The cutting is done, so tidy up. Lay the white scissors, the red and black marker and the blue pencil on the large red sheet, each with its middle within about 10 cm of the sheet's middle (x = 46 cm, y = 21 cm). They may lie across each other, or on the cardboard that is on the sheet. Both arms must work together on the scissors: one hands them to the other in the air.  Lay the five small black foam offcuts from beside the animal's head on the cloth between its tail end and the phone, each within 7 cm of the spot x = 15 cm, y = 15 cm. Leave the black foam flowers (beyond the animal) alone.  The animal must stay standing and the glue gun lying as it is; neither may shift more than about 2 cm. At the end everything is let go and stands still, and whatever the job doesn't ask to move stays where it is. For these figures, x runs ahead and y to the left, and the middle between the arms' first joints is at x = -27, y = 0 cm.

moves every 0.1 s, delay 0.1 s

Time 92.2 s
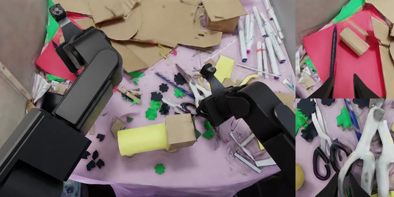C567 R538659308461591517580524554014e604612237 L454640343459577549576499565025e443601258

hold
hold
hold
hold
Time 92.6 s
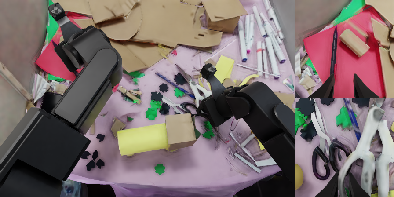C567 R538659308461591517580524554014e604612237 L454640344459577549576499565025e443601258

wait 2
R498490505504501503490
R497481509507501506490
R493471516507503509490
R489465521507506511490
R483460523505507516490 L521486500503505491500
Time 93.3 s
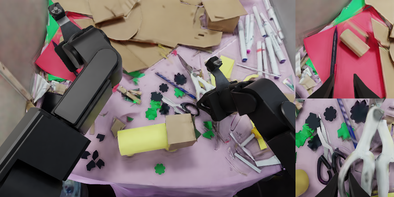C567 R538651314454585527582528551014e604612237 L454640344459577549576499565025e442601257

R476457520502506521490 L542471500507511481500
R474459514498505527490 L553461499510515475500
R478460509495504532490 L551462496510515474500
R485465506493505533490 L545469493509514474500e503524485
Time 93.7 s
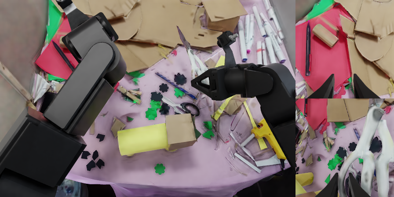C567 R529632320427562529568559544014e600614237 L472625345492578562582470549025e441604255

R484469503491505534490 L542469492509513474500e508526484
R481475500490504534490 L544470490509513473510
R481476499489504534490 L549467489510515473510
R482473500490504535490e463529490 L542468488509515472513
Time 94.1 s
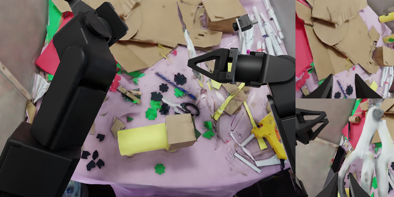C567 R524617322408528529537587533014e594619236 L485614343526568569575441530031e442611251

R482471500491503535490e458529489 L535470488509514473509
R481471500490503537490 L532471487509513473512
R483472500490504536490 L533472486508514472509
R484473500490504535490 L519486491504508483505
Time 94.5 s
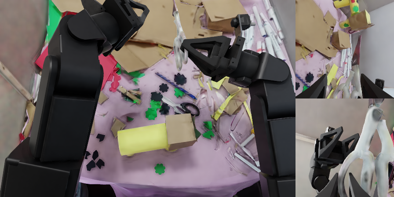C567 R518601324407483533489597520014e579627234 L499601339563540567551414504046e447618246

R482472499490503535490 L505499496500501495500
R487483496495501521490 L501503498
R494496494500500506490 L502502498e498501498
R503505496 L503502497e498502498
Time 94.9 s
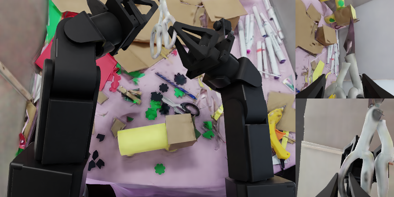C567 R511591325420454539454588510014e564632231 L502598338568533565543410500049e450620244

R503506497 L504502496
R503506496 L500502498
R503506497 L500502499
R502505497
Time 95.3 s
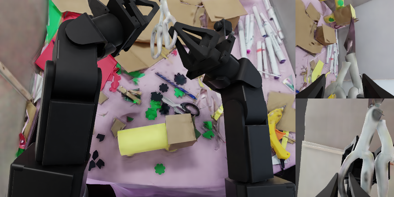C567 R512591324420454540454588510014e564633231 L503598338569532565542409500049e450620244

R501502499
hold
hold
hold
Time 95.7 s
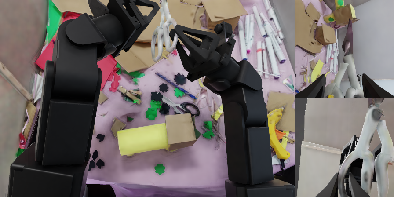C567 R512592324420454540454588510013e564633230 L503598337569532565542409500049e450620244

L508502512
L517503524
L521508527498501501495
L524503521499502500495
L520505515
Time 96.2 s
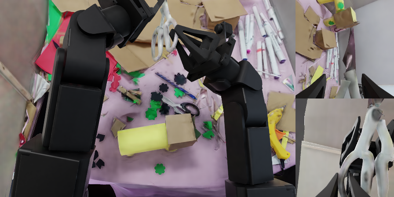C567 R512592324420454540454588510013e564633230 L507600346568532566543410499044e452616248

L516508512e503488510
L512504507e500491507
L504502504
L500500503499500501495
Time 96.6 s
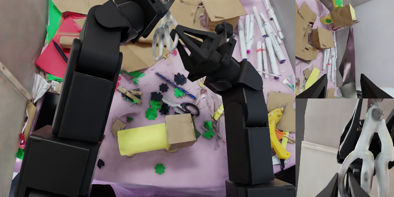C567 R513592324420455540455588510013e564633230 L512601348570531565541409500044e454614250

L500499503500499501495
L500498503500500501492
L501498501500500500492
L501499501500500500492
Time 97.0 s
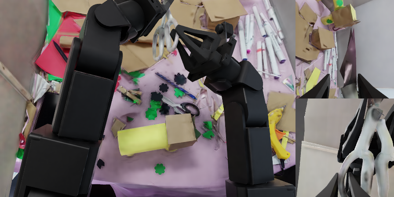C567 R513592324421454540455588510013e564633230 L512601348569532565542409500035e454613251

L501500500500500500492
L500501500500500500492
L500501500499500500492
L500501500499500500492
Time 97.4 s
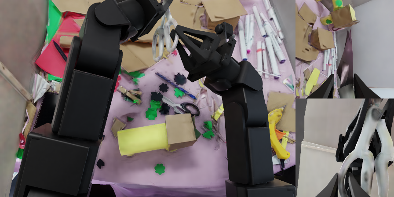C567 R513593324420455540455589510013e564633230 L512601349569532565542409500026e454613251

L500501500500500500495
L499501500500500500495
L500501500500500500506
hold
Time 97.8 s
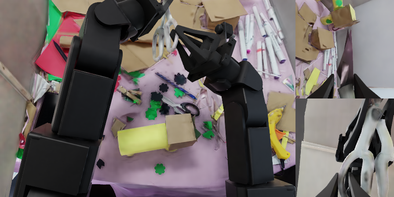C567 R513593324420455540455589510013e564633230 L512601349569532564542409500026e454613251

hold
hold
R500499500500500500514
R500499500500500500513
R500499500500500500510
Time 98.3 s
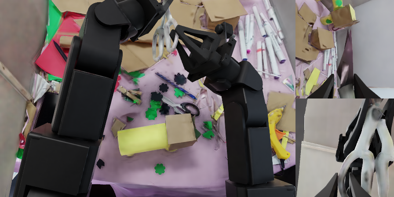C567 R513593324420455540455589510024e564633230 L512602349569532564542409500026e454613251

L500498500
L500498500
hold
R510507497 L500498500
R522513494501499499500
R523524495503498491500 L486502502499499505500
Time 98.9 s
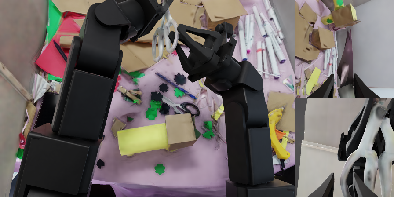C567 R514593323420454537455588511025e567633230 L512602349569532564542409500026e452613251

R520531499505498484500 L472505503499498510500
R507535505508496477500 L458518508499496520500
R498535509510495472500e522481519 L452527511500495528500
R497529512511494471500 L457537510498495531500
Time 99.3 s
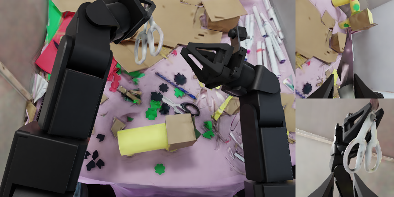C567 R518606322407477527484596524025e576630232 L498610351555551567565424505026e446610252

R499528511512494471500 L458545510496495533500
R500533511511495470506 L457548509495495533500
R501533510510495471506 L454547510495494533500
R500532509511494471505 L455546510495494531500
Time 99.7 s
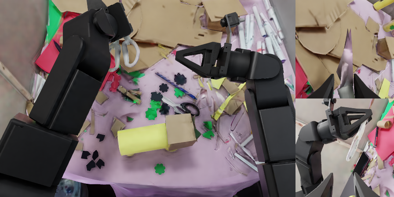C567 R516617324403514518521587544030e582621240 L482629354519572566592463514026e440605255

R501530510511494470500 L456546510495494530500
R502530510511494471500e512472520 L464542508496495523500
R502528509512494471500e509474518 L474539506496496516500
R504532509512495469500 L489534503497499509500
